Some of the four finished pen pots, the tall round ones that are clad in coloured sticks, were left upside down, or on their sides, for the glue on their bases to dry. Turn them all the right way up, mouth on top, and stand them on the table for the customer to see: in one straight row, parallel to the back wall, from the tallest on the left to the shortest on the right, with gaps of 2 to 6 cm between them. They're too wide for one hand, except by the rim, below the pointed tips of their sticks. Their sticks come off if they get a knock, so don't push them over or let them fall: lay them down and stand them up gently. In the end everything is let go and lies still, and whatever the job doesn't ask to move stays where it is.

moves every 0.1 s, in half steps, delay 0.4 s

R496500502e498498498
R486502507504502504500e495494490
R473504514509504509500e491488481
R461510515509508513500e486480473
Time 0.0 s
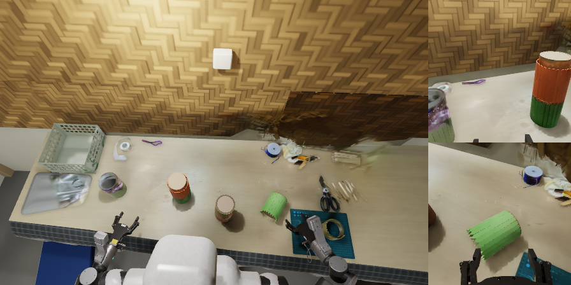C561 R595772303472557577593498536070e563750191 L408775306527529592596500471071e399713177

R453510517509512517500e482474467
R447512514510516523500e479470463
R451514509508520528500e479464461
R456520503504526532500e477460459
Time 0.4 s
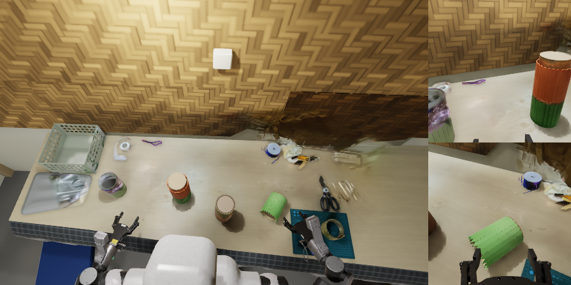C561 R591772306472552581594500533070e562748189 L408775306527529592596500471071e399713177

R464524494500530534500e477458461
R471530486496532536500e475458464
R478536477492534535500e478458467
R482540473490534531500e478460471
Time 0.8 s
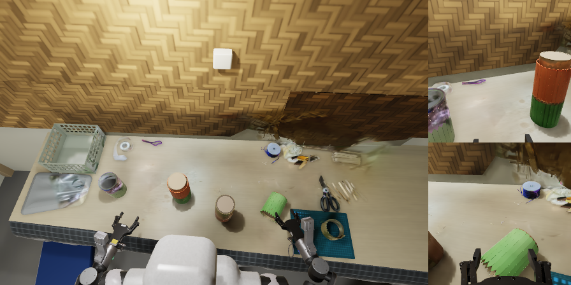C561 R582773310478539589597518517070e557741181 L408775306527529592596500471071e399713177

R486538471490528527500e482466477
R488530475489520521500e487474483
R493520482493512513500e493484490
R493508492496504504500e496492496
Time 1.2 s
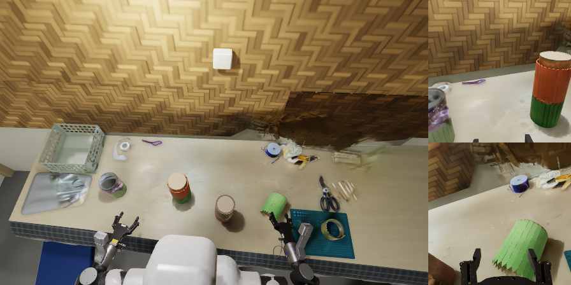C561 R579778307490537592592539494070e553735175 L408775306527529592596500471071e399713177

R498504498
hold
hold
hold
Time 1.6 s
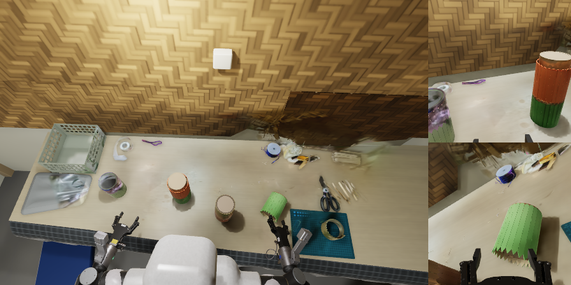C561 R577783303497542591585549480070e551730172 L408775306527529592596500471071e399713177

R494508504502506506500e492506503
R479526515505520516500e478520507
R458550527506532530500e463534517
R432560533505536538500e455542523
R424556531503532538500e455540523
R437534524502520528500e469528518
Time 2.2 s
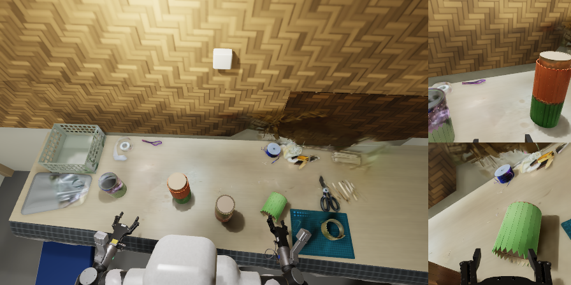C561 R576786305502541591581553475070e548732173 L408775306527529592596500471071e399713177

R471514512501508512500e487512509
R494502504
hold
hold
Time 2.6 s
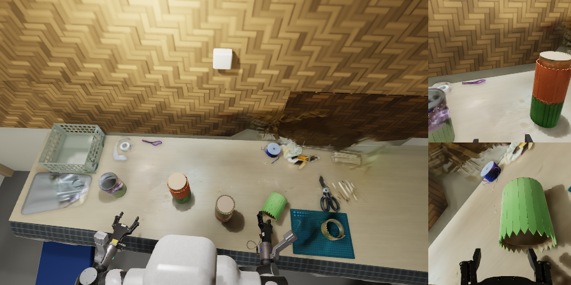C561 R565796309512541591561569461070e542737176 L408775306527529592596500471071e399713177

hold
R507502510500502500475
R513504519500502500475
R516502525502500500485e553514512
R516500523e565510512
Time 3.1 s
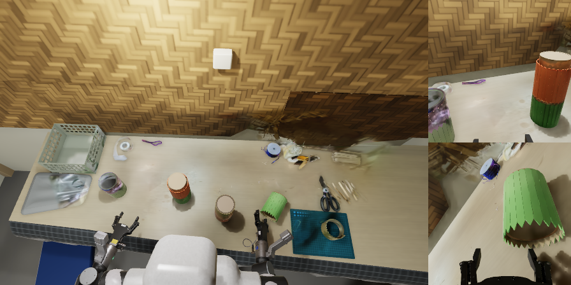C561 R563797310512541590558571460070e542739178 L408775306527529592596500471071e399713177

R505502520
R507502520
R507502516e531508512
R509500513e535504510
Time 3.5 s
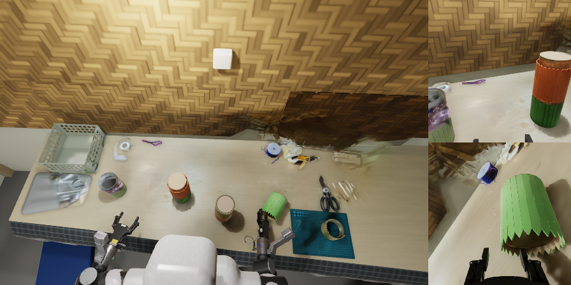C561 R566797314514540590557571459046e545742179 L408775306527529592596500471071e399713177

R503502512
R505500514
R507500512
R507500512
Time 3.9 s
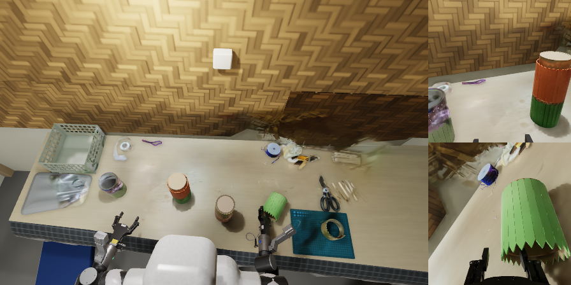C561 R568797317514540591558571460046e552743181 L408775306527529592596500471071e399713177

R507502510
R507500508
R507500508e515502507
R507500508e515502507
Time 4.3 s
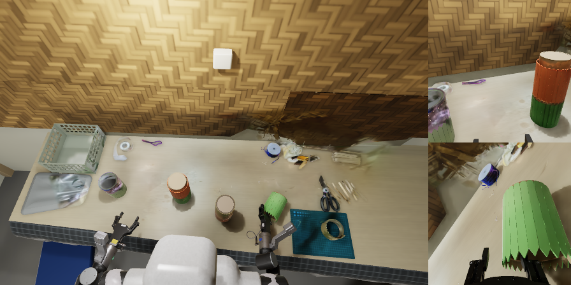C561 R569798320513540591558571460046e555745183 L408775306527529592596500471071e399713177

R503500508
R503502508
R505502508
R505502508
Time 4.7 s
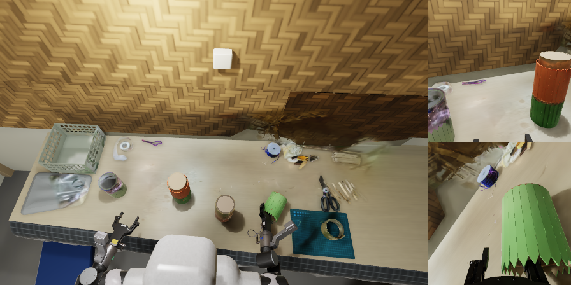C561 R570798321513540591558571460046e556746185 L408775306527529592596500471071e399713177

R507500508
R507500508
R507500508
R504500506
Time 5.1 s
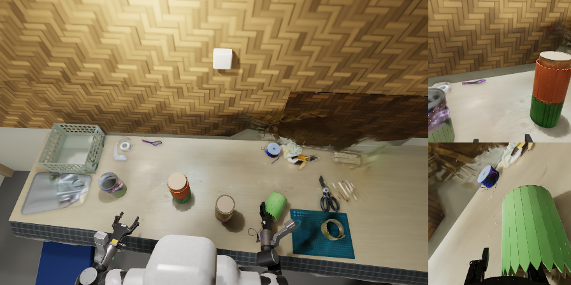C561 R570798323513540591558571460046e557747186 L408775306527529592596500471071e399713177

hold
hold
hold
hold
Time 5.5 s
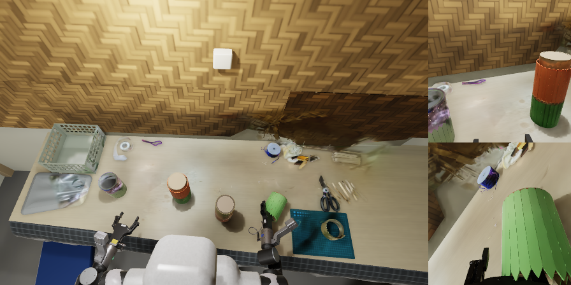C561 R571798324513540591558571460046e557748187 L408775306527529592596500471071e399713177

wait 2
R500500500500500500460
R500500500500500500460
R500500500500500500467
R500500500500500500487
R500500500500500500490
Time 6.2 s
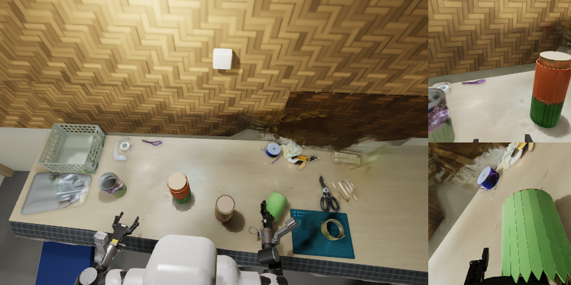C561 R571798324513540591558571460039e558748187 L408775306527529592596500471071e399713177

R500500500500500500490
R500500500500500500490
R500488500
R500478500
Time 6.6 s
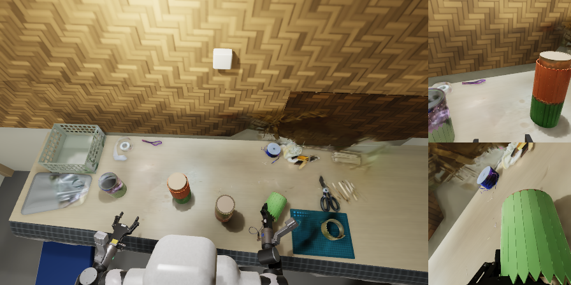C561 R571798324513540591558571460010e558747187 L408775306527529592596500471071e399713177

R500456500
R500444500
R500460500
R498486500
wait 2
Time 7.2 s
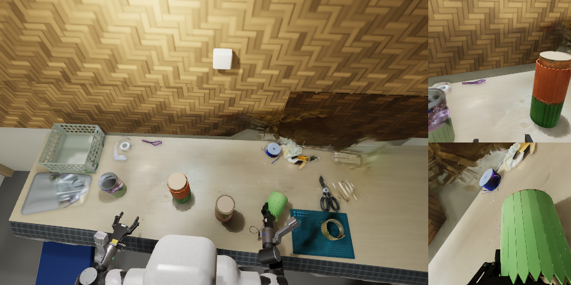C561 R571793324513541590558571460010e558747186 L408775306527529592596500471071e399713177

hold
R497492508500496496490
R495486516499492492490
R494480524499484482490
R496480524498476472490
R496480524500474470490
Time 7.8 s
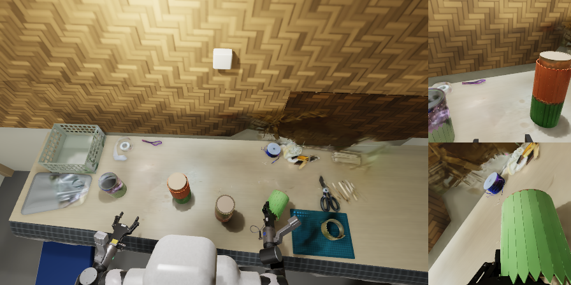C561 R571790324513541590559570460010e559746186 L408775306527529592596500471071e399713177

R496482524500474470490
R496486524498474470490
R498486526498474470490
R498486526498474470490
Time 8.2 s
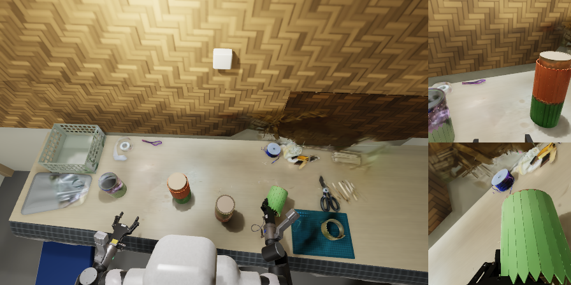C561 R570787329506541591575558469010e567745189 L408775306527529592596500471071e399713177

R498488526498474470490
R496488528498472470490
R496488528500472470490
R498486530500474470490
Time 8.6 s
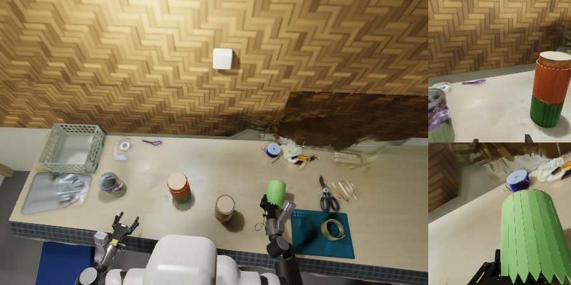C561 R569785333498543590590540484010e578743194 L408775306527529592596500471071e399713177

R496490528498474470490
R494490530498474470490
R494492530498474472490
R494492530498474472490
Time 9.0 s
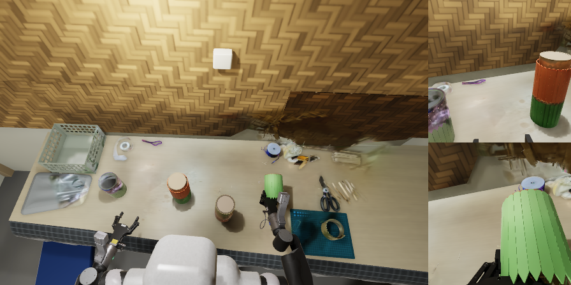C561 R568783338490546588598519502010e589740201 L408775306527529592596500471071e399713177

R494492530498474470490
R494492530498474470490
R494492532498474470490
R496492532500472470490
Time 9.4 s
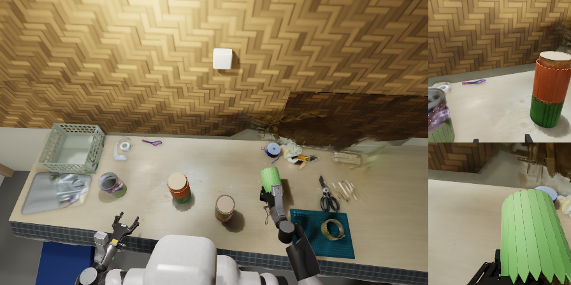C561 R566782343484550585598501518010e597736209 L408775306527529592596500471071e399713177

R496492532500472470490
R499494522499486482490
R499492522499486482490
R496496526498478476490
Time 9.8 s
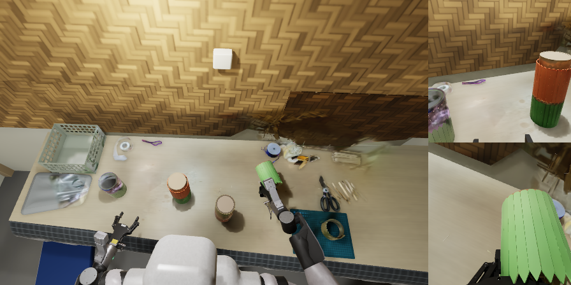C561 R565782349478556580590479539010e605729221 L408775306527529592596500471071e399713177

R499492522501486484490
R500490524501486482490
R496498526498478474490
R500490524501486484490
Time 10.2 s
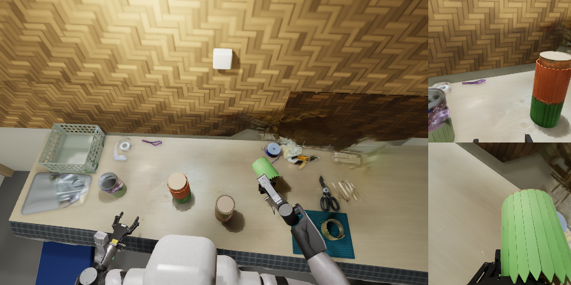C561 R564782352477561576581468550010e608725228 L408775306527529592596500471071e399713177

R500488526503486484490
R498498526498478474490
R497494522499486486490
R496488528501486486490
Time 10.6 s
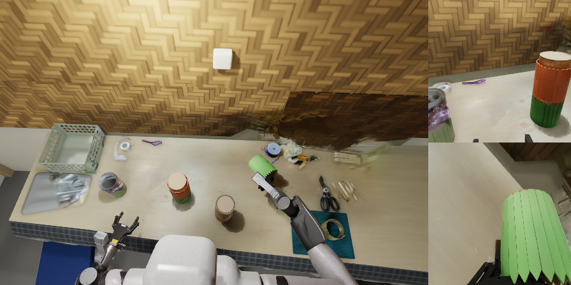C561 R563782356477565572568458560010e610723235 L408775306527529592596500471071e399713177

R494498526498478476490
R492494535500476474490
R492490537500474472490
R492494535500474472490
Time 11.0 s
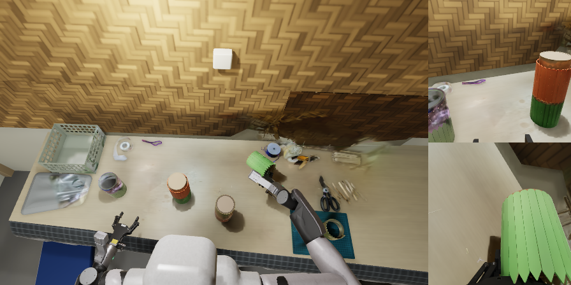C561 R563782360477569569554450568010e609724241 L408775306527529592596500471071e399713177

R490492537500476474490
R492496533498476474490
R490496533498474472490
R492496533498474472490
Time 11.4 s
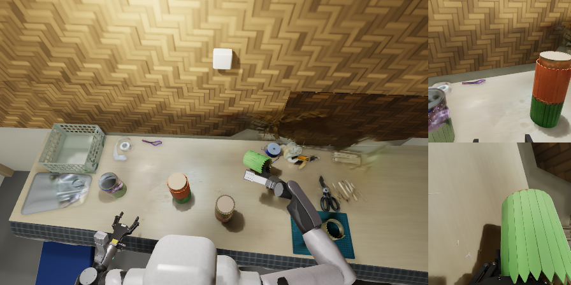C561 R562783366481575563525442577010e607726251 L408775306527529592596500471071e399713177

R490496533500474474490
R492498533500476474490
R492500529498476472490
R492500529498474472490
